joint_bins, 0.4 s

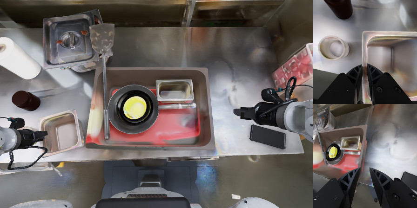R joints -23 23 20 -126 120 59 -6, 305 -324 252, 35 36 -87, 15 -93 -33, 26. L joints 91 35 -40 -119 -131 21 7, 237 457 102, 18 -1 -98, 29 -95 7, 14. Camera 136 -13 857, 32 -2 -95, 0 -100 2

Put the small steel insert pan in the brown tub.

128 128 128 128 128 128 128 74 101 177 129 115 113 158 103 0
